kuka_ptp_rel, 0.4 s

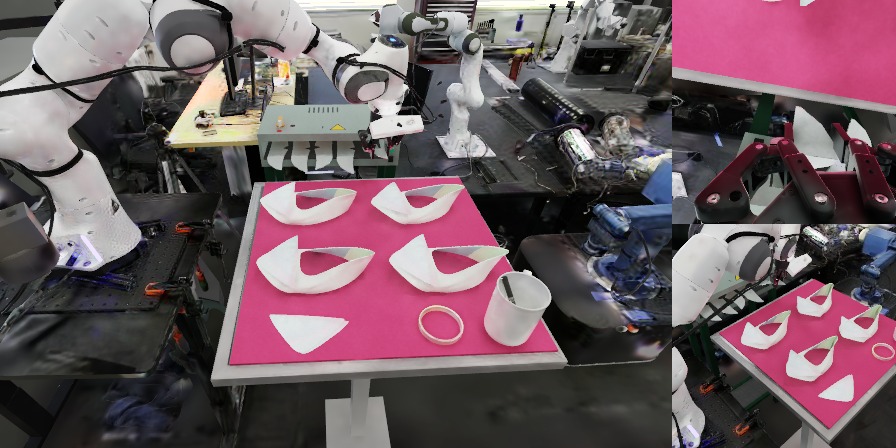R joints 2 53 26 -79 -8 133 -78, 695 317 98, 2 25 -97, -98 -17 -6, 42. Camera 531 -680 632, 2 78 -63, 100 -4 0

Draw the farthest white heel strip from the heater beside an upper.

PTP_REL {A1 -0.80, A2 -6.64, A3 1.56, A4 3.06, A5 2.22, A6 -9.23, A7 0.42}
GRIP(1.9)
